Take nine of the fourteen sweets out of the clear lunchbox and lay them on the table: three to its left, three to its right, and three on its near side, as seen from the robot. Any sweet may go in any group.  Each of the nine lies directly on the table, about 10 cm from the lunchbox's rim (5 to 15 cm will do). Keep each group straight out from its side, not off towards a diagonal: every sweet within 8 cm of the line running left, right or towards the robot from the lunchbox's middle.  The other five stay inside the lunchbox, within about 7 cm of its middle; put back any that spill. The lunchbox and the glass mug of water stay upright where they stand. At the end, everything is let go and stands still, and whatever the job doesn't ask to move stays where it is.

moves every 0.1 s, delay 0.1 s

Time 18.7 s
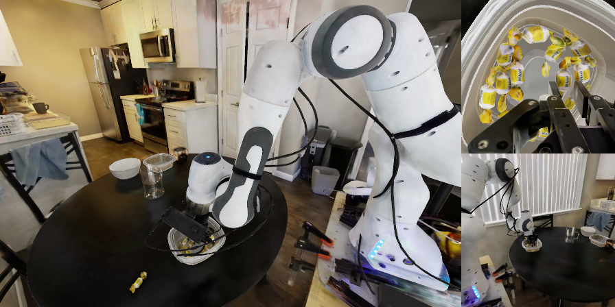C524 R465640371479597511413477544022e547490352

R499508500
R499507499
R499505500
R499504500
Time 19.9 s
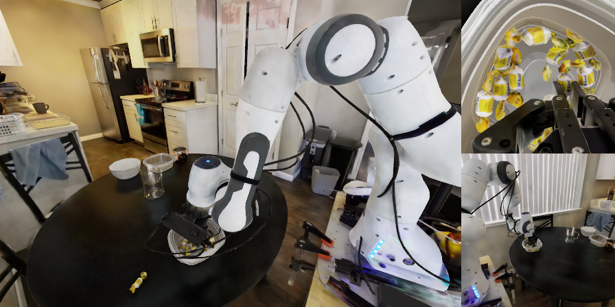C524 R465642371479597511414476545013e545491352

R502502499
R502502499
R502502499
R502502499
R502502499
R502502499
R506487498
R511472497
R507449490500500498490
R503427483499500497490
R491425465497501493490
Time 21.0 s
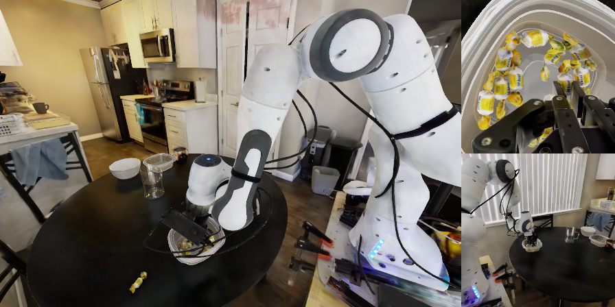C524 R463634367479597510414477545013e549487350

R481433451496502490490
R472453439495503489490
R463473433495504488490
R459496433495504488490
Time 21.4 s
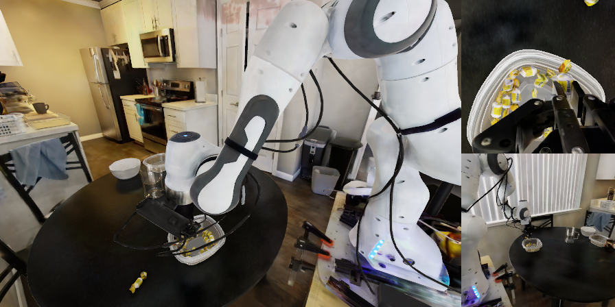C524 R456620351487599505412486545013e553483346

R455513437496504488490
R458539452497504489490
R463558465498504490490
R474561483499504493490
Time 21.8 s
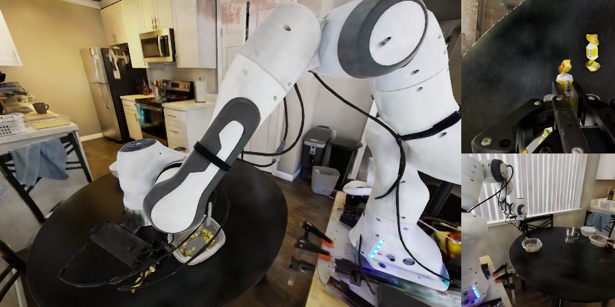C524 R446627332496600500411497546013e545493341

R482555495500504496490
R488531501501504497490
R489509502501503499490
R489494502501503500490
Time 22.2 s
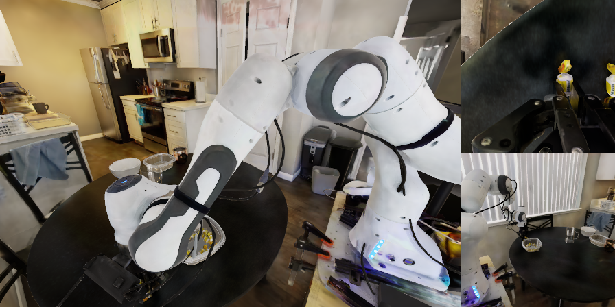C524 R443643330500600499412501547013e538506339

R492489503501503500490
R496490503501503499490
R498491504501503499490
R500496504501503499490
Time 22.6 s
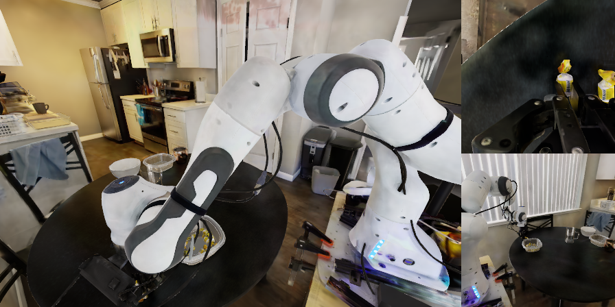C524 R441642330499600499412500548013e537507339

R501500504
R502503504
R502506503
R501505503
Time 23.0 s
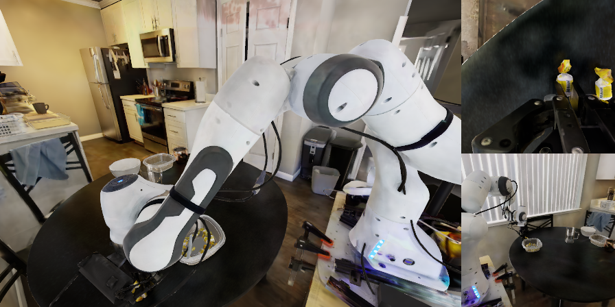C524 R441642330499600499413500549013e537507340

R501503502
R500501502
R499500502
R499500502
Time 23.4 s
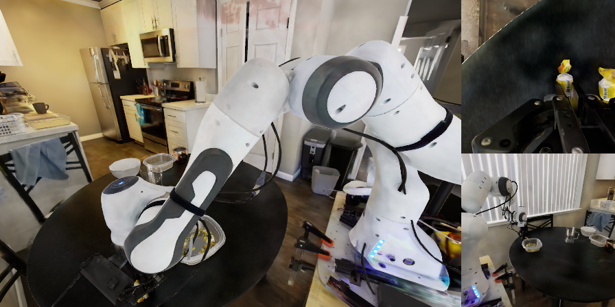C524 R441643331500600499413500550013e537508340

R499500502
R500501502
R500501502
R500501502
R500500502
R500500502
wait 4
R500499500500499499515
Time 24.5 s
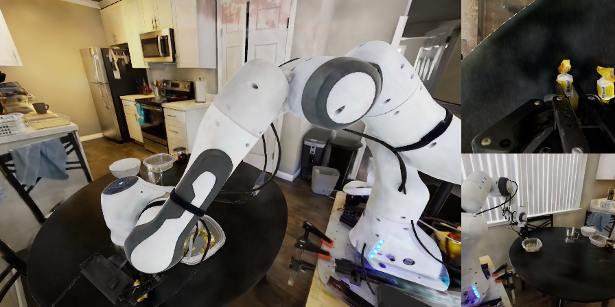C524 R441643331500600500413500549013e537508340

R500499500500500499515
R500498500500500500515
R500498500500500500507
R505485501
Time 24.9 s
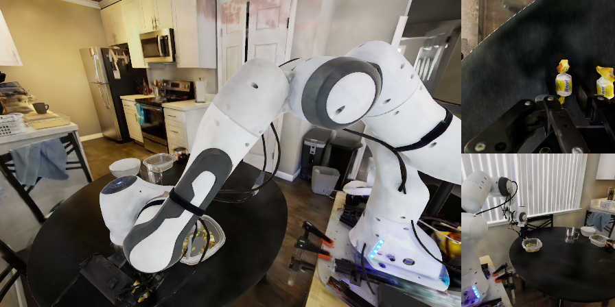C524 R441642331500600500413500549028e537507340

R510471501
R516451509500503500500
R523435515500505500500
R536438531500512499500
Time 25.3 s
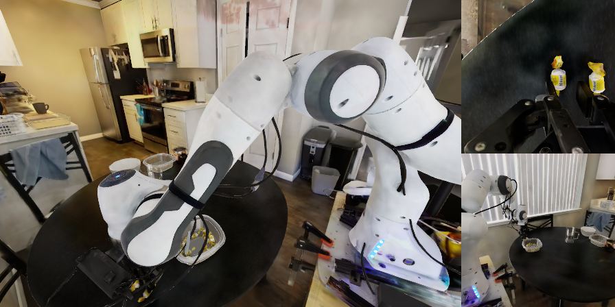C524 R440635333499600500414499551028e540502341

R548448543499517499500
R557467552499521499500
R562482554498523499500
R560497553497522501500
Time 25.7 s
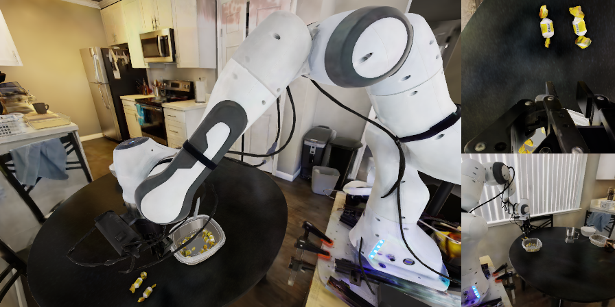C524 R451623349502600503425500566028e547490344

R556507550497519502500
R543517534497513503500
R530522518497507503500
R517520502497504503500
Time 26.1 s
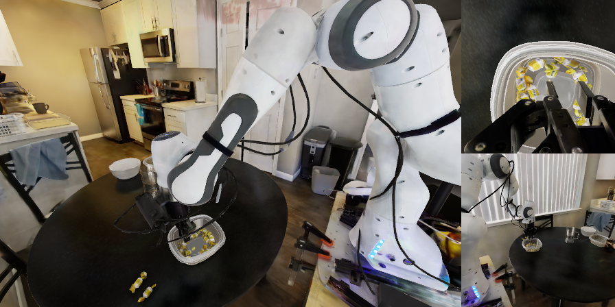C524 R464628364503600502436501577028e550486348

R508517494497501504500
R502511492497500504500
R500506493498500504500
R500502494498500503500
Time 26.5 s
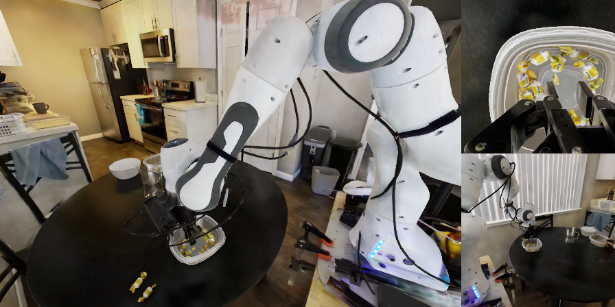C524 R466632363503600502437501577028e549486348

R500500495498500503500
R500500495498500503500
R500500495498500503500
R501503495498500503500
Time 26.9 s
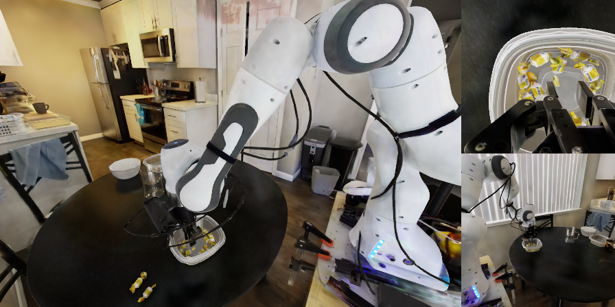C524 R465632362502600501437500578028e549487348

R502506496
R502505498
R501503499
hold
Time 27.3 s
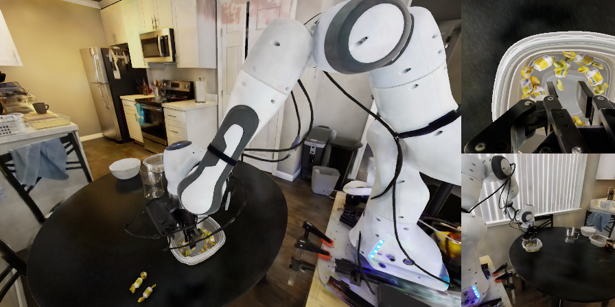C524 R466633362501600500437500578028e549487348

hold
hold
hold
hold
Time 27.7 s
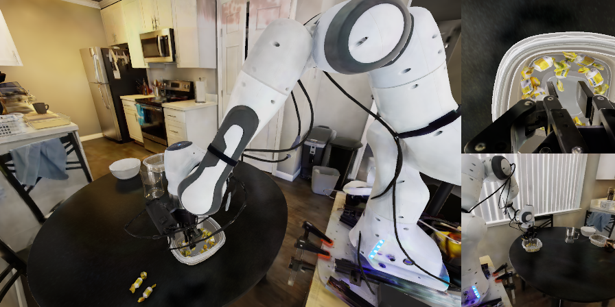C524 R465633361500600500437500578028e549487348

hold
hold
R500503500500500500494
R500506500500500500494
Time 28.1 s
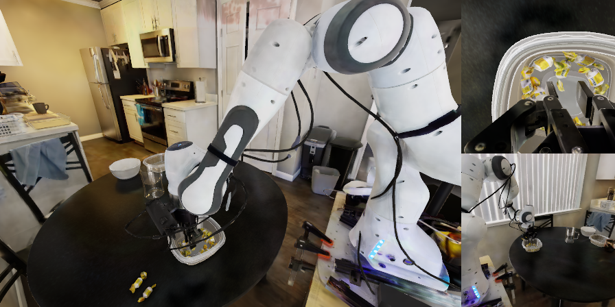C524 R466633362500600500437500578026e549487348

R500508500500501500495
R500510500
R499510500
R498509500
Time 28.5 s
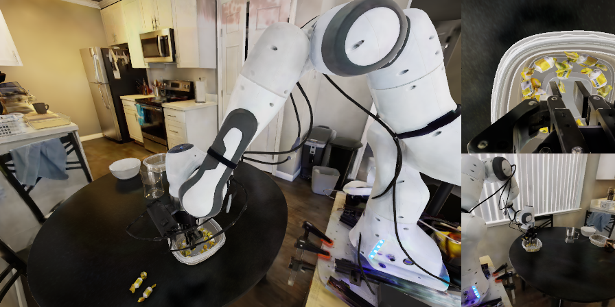C524 R466636362500600500437500578021e548488349

R498509500500502500500
R497509500
R497509500
R496506499
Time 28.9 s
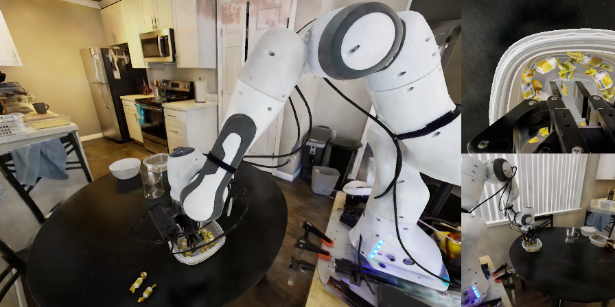C524 R467638362500600500438500579021e547489348

R495504499
R495501499
R494500500
R494500500
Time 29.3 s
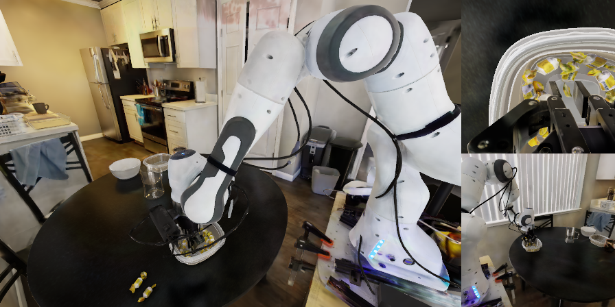C524 R467639361500600500438500579021e546490348

R494500500
R495503500
R496506500
R498509500
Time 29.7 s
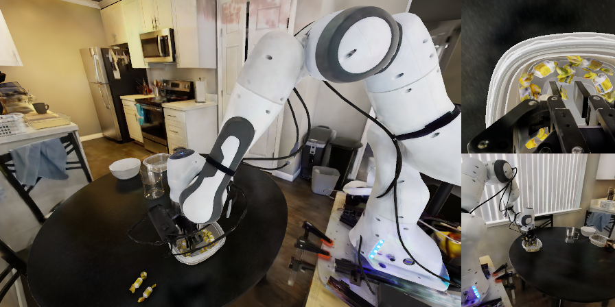C524 R465640362500600500438500579021e546491348

R499510500
R500510500
R500509500
R500506500
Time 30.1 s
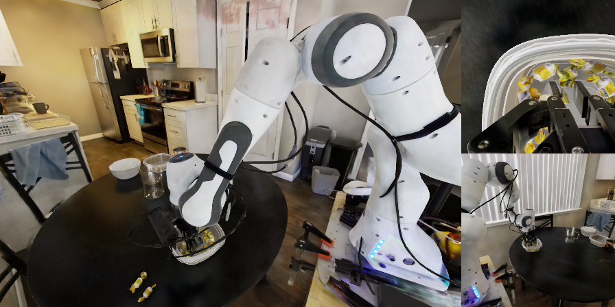C524 R466642362500600500438500579021e545492348

R499504499
R499502499
hold
R499500500500501500478
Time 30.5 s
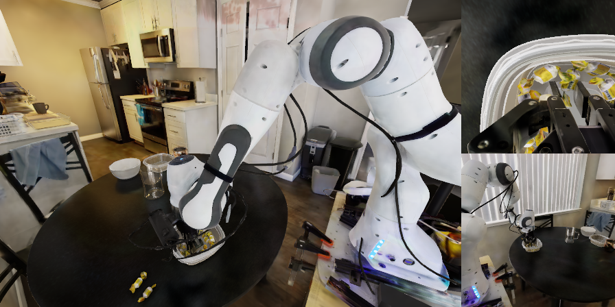C524 R466643361500600500438500579021e544493348

R499501500500501500478
R499501500500500500481
R500501500500500500486
R500501500500500500486
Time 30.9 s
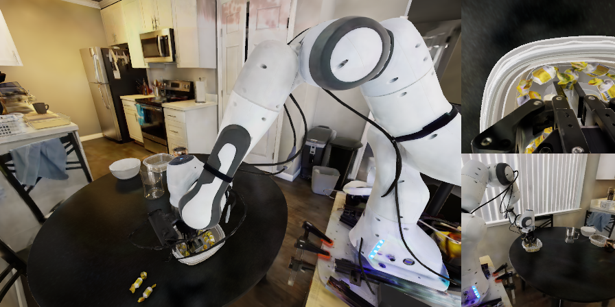C524 R465643361500600500439500579013e544493349

R500501500500500500486
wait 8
R506486501
R511471502
R509448497500499500490
R509427493500497500490
R503425474501492498490
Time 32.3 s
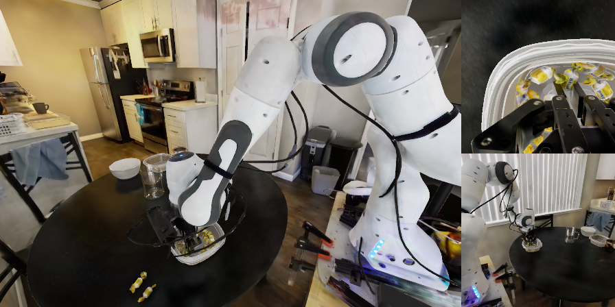C524 R463637361498600499438499579013e547490348

R498432457501489497490
R493453441502487497490
R487473434502486497490
R483496434502486497490
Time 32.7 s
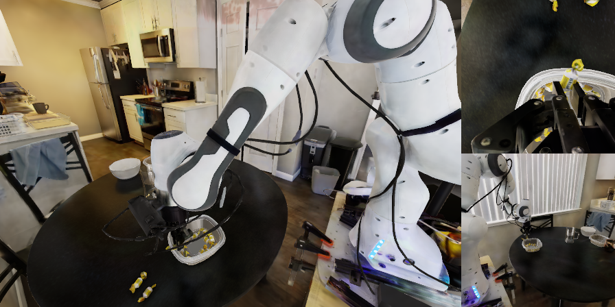C524 R458620341497600498428500569013e552484343

R479512438503486497490
R480536455503488497490
R482555469504489497490
R487558487504493497490
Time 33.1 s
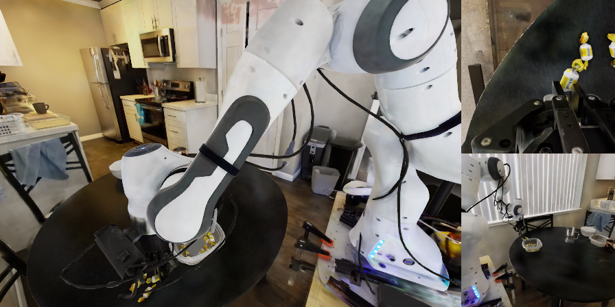C524 R453630325499600497420501560013e547492338

R490553498503495498490
R491532503503497499490
R492512504502497500490
R493498503502497501490
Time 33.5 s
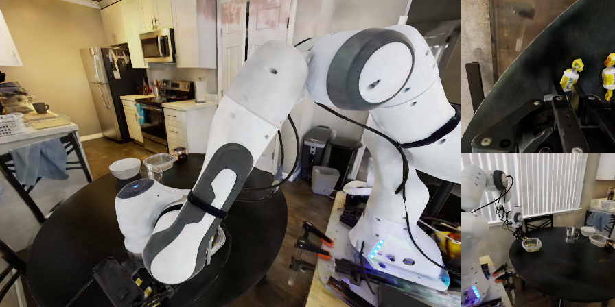C524 R452643324501600499420502559013e541500336

R494491503501497501490
R497490504501497501490
R499492504502497500490
R501496504
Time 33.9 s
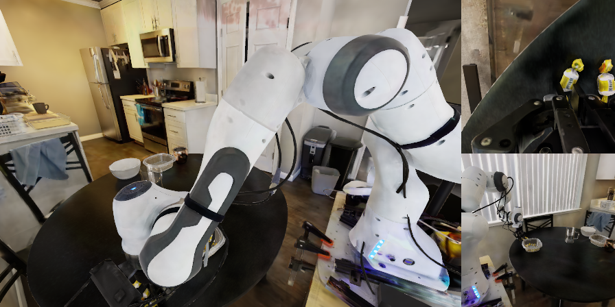C524 R450642324500600499419500558013e541501335

R502500503
R503502502
R503504502
R503504502
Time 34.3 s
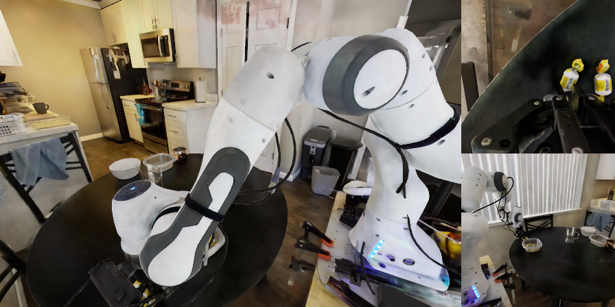C524 R450642325500600500418500558013e541502336

R503504502
R503504502
R503503502
R502503502
R502502501
hold
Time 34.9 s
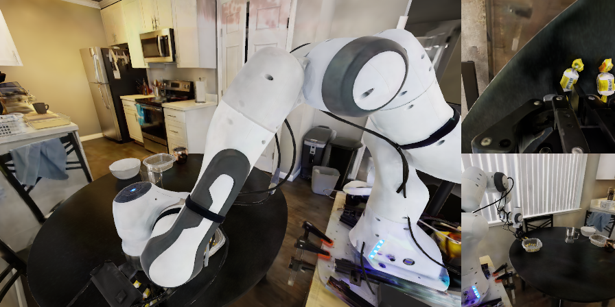C524 R451643325500600500418500557013e540502335

hold
hold
hold
R500499500500500500514
R500499500500500500514
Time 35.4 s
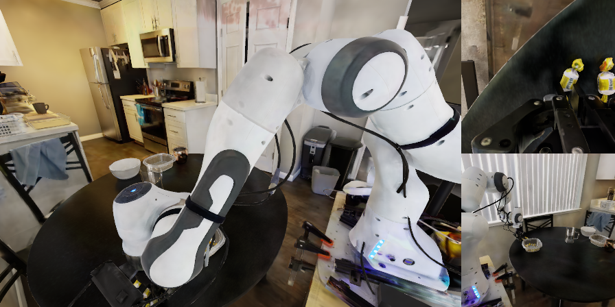C524 R451643325500600500418500557017e540502335

R500498500500500500514
R500497500500500500507
R505483501
R510469502
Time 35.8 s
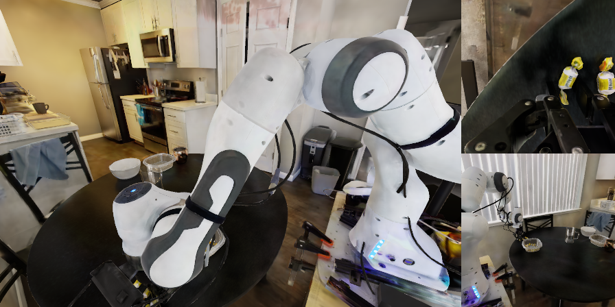C524 R451643325500600500418500557027e541501335

R513448513500498501500
R518431524500496501500
R524436546501492502500
R530447564502488504500
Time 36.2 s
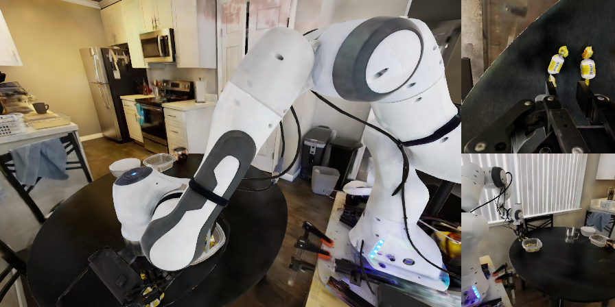C524 R451627333496600502415496552028e547492339

R534468576503486505500
R533484581503484506500
R530500580502485507500
R525510576502487506500
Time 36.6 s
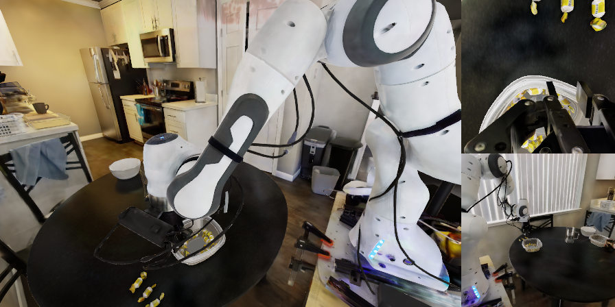C524 R458623359491599505408490539028e552484347

R517518554501491505500
R508522531500495503500
R500521508499497503500
R495520497498499502500
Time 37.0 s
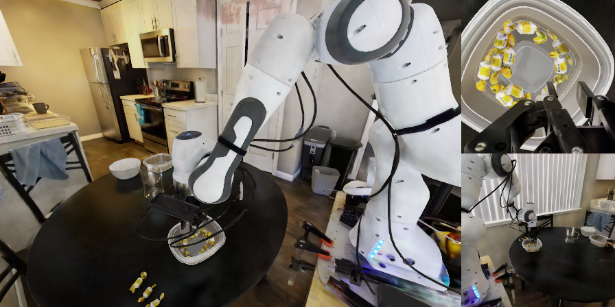C524 R462629372489599506407488533028e551484353

R494514493498499502500
R493507495498500502500
R492502497498500503500
R492500499498501503500
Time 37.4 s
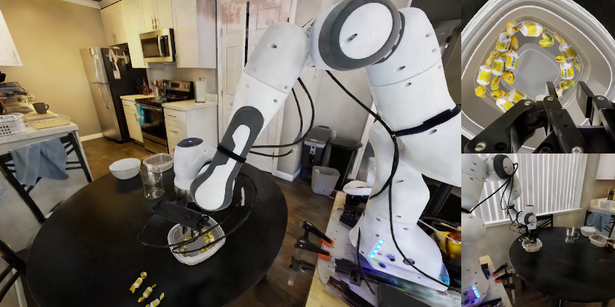C524 R462631371489599506406488533028e550486353

R493500499498501503500
R494500498498501502500
R495504499
R495507499
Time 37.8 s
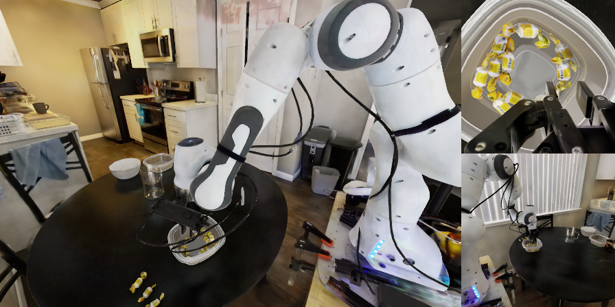C524 R461631371488599505407487533028e549486354

R496507499
R497506499
R498503498
R498501498
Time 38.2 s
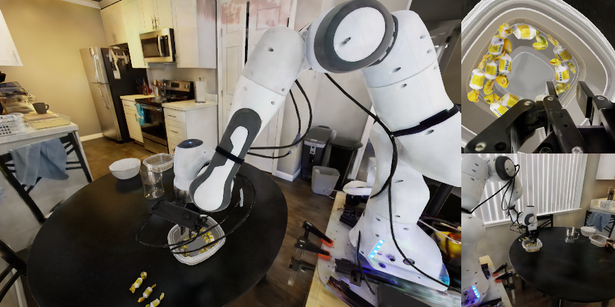C524 R460633371487599505407487533028e549487355

hold
hold
hold
hold
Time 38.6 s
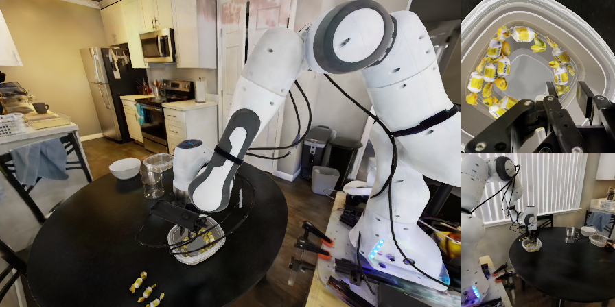C524 R460633371487599505407486534028e549487355

hold
R500503500500498500494
R500506500500497500494
R499509500500497500495
R499510500500497500500
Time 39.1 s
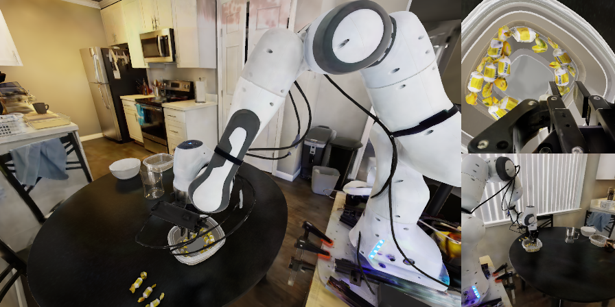C524 R460634370487599504406486532022e548488355

R498510500500496500500
R497510500500496500500
R497510500500496500500
R497510500500496500500
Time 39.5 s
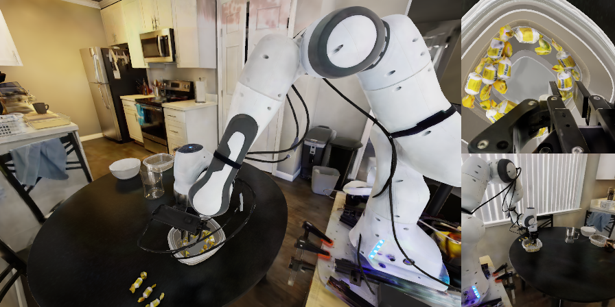C524 R460637370487599503405487528021e546490356

R497509500500496500500
R497506501
R498503501
R498501501
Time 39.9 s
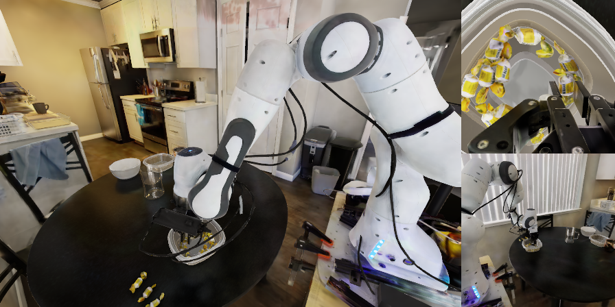C524 R459639370487599503404487525021e545492356

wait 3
R500503501
R499506501
R499508501
R499509501
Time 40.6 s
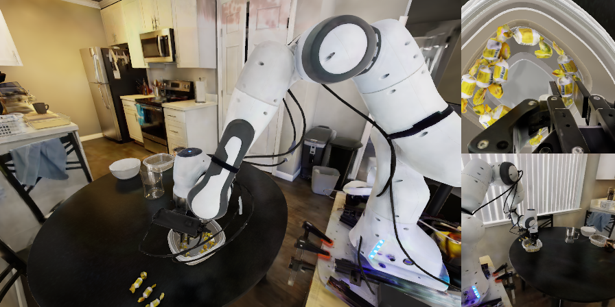C524 R459640370487599503404487525021e545493356

R499509501
R500508501
R500506501
R500504501
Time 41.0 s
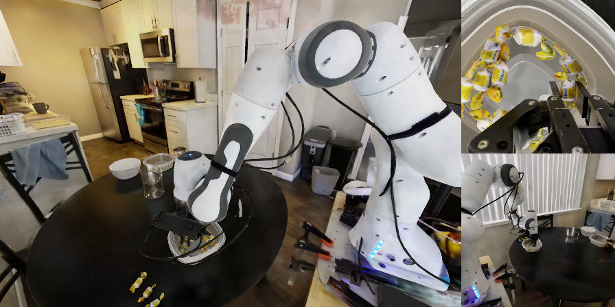C524 R459643370487599503404487525021e544494357

R499502500
hold
R500502500501500500478
R500502500501500500478
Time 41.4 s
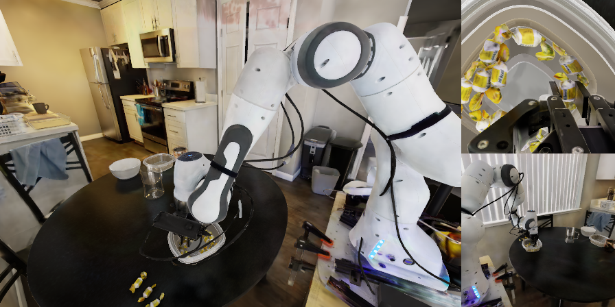C524 R459643370487599503404487525015e544494357

R500502500501500500481
R500502500501500500487
R500501500501500500487
R500501500501500500487
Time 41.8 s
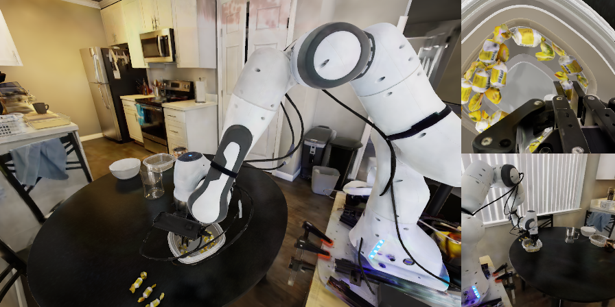C524 R459643370487599503404486525013e543494357

R501501500
R501501501
R501502501
R501502501
R501501501
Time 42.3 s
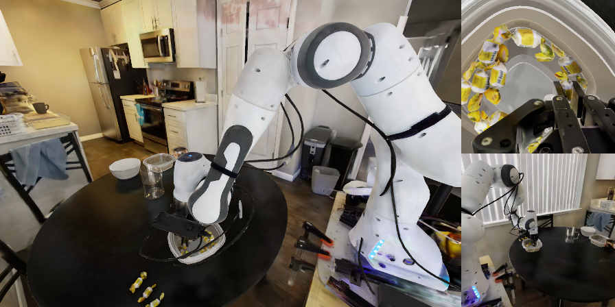C524 R459643370487599503404486524013e543494356

R501501501
R501501501
R501501501
R501501501
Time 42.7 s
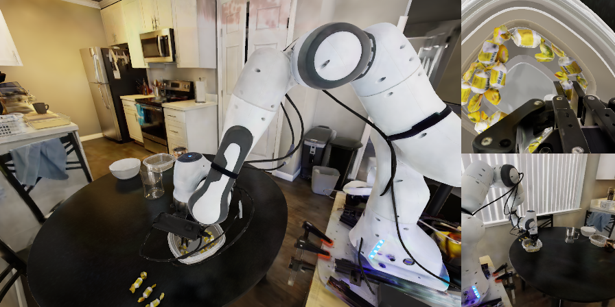C524 R459643370487599504404486525013e544494356

R500500500
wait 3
R507485499
R514470499
R520450504
R526430510499500499490
R535427525498500497490
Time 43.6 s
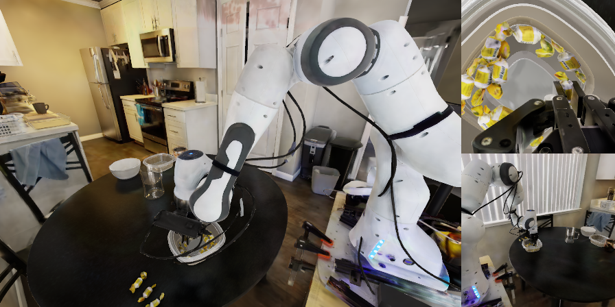C524 R460635372486599505405485526013e548488357

R544431539498499495490
R551448552497498493490
R553463559497498493490
R552478561497498493490
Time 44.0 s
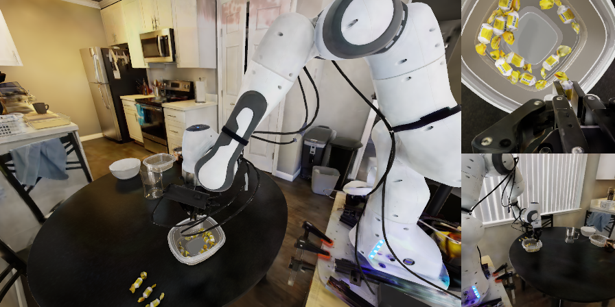C524 R471623389491600504404490528013e557480362

R549487559496498494490
R545498555496497494490
R542506552495497494490
R532524539495497495490
